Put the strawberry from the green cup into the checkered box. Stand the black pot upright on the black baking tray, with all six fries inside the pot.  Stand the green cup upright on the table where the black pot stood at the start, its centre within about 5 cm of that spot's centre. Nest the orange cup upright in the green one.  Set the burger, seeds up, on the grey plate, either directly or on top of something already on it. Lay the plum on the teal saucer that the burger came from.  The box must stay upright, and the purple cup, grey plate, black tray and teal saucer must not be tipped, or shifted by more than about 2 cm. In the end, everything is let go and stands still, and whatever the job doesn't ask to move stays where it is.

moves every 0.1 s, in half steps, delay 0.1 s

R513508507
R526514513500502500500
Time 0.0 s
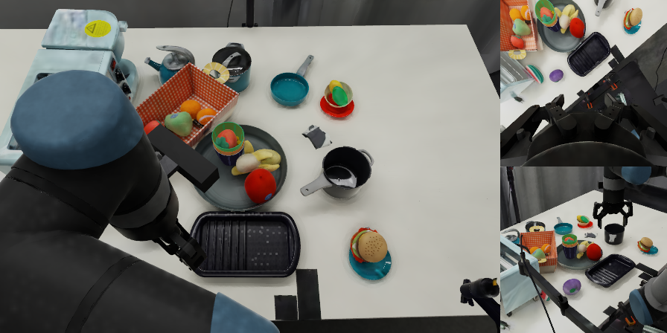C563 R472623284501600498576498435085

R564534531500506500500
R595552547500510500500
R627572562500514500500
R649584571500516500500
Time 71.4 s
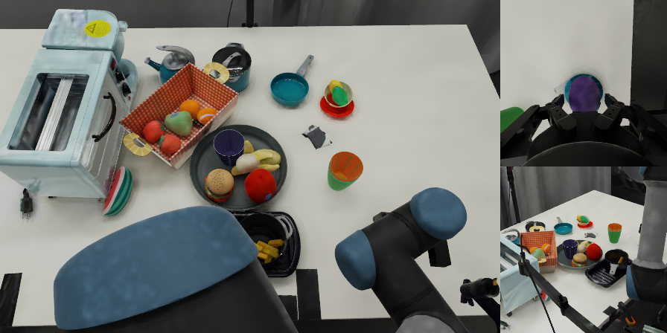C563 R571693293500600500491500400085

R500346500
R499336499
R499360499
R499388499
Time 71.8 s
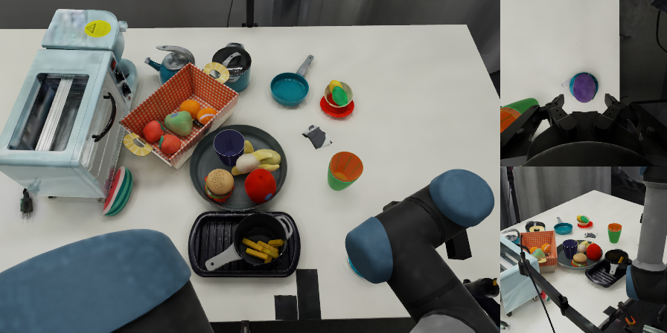C563 R571676293500600500491500400085

R499426499
R500456500
R500478500
R500490500
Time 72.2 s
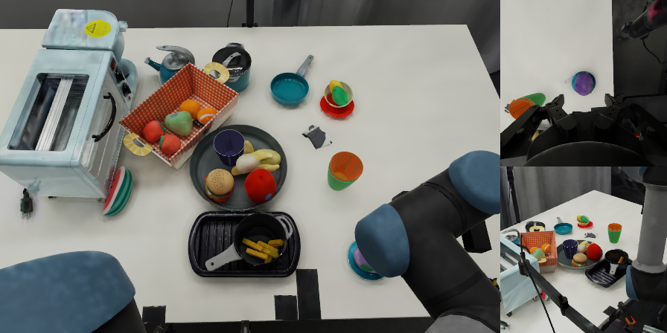C563 R571665293500600500491500400085

hold
hold
hold
hold
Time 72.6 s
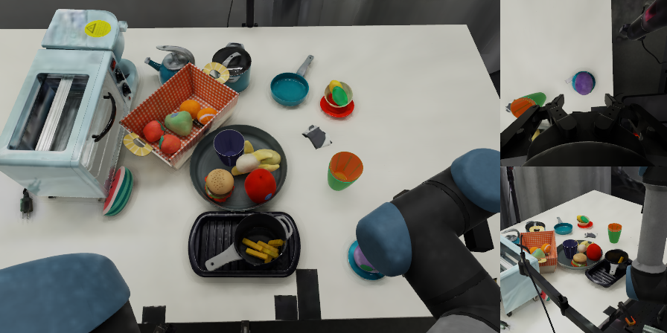C563 R571664293500600500491500400085

hold
hold
hold
hold
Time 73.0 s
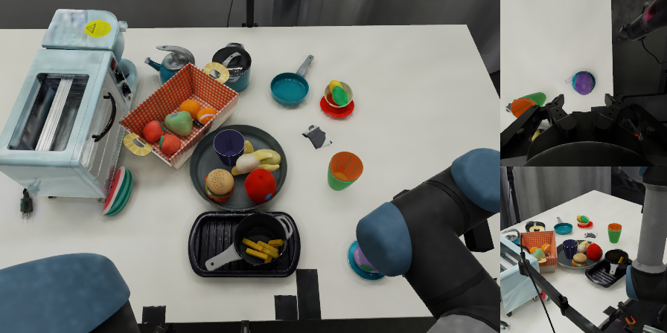C563 R571664293500600500491500400085

hold
hold
hold
hold
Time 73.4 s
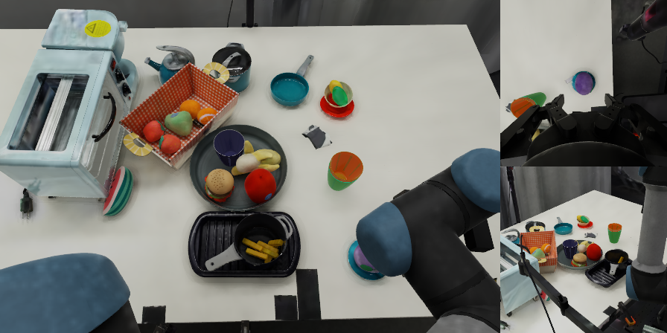C563 R571664293500600500491500400085

hold
hold
hold
hold
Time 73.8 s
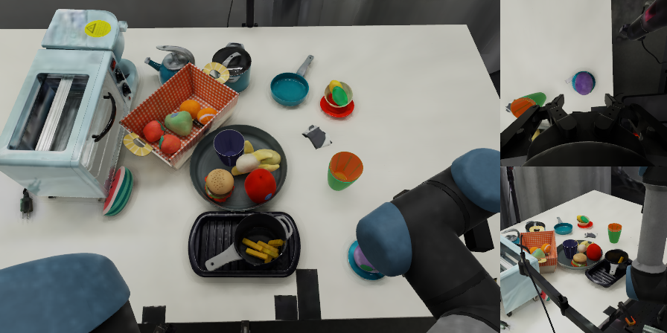C563 R571664293500600500491500400085

done
